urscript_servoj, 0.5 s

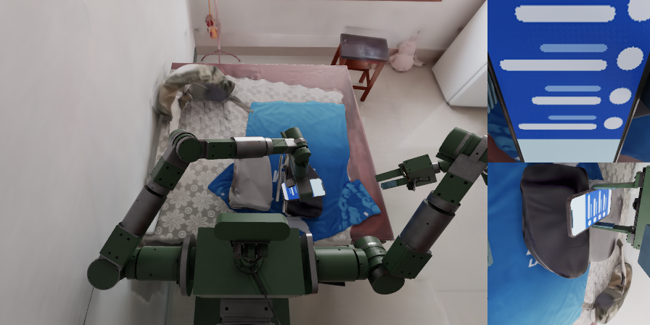R joints 55 76 -137 -102 -138 96 108, 275 -476 235, -3 79 -61, -4 61 79, 82. L joints 150 -121 -149 -59 39 -58 9, 295 -212 121, 4 -19 -98, 99 14 1, 78. Camera -115 30 1073, 48 -2 -88, 0 -100 2
servoj([0.9618, 1.3258, -2.3859, -1.7723, -2.4004, 1.6712, 1.8841]) # right
rq_move(12) # right
servoj([2.6139, -2.1193, -2.6060, -1.0290, 0.6863, -1.0167, 0.1517]) # left
rq_move(25) # left

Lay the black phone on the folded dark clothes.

rq_move(11) # right
servoj([2.8434, -2.1182, -2.7562, -1.0328, 1.0583, -1.0609, -0.0168]) # left
rq_move(146) # left
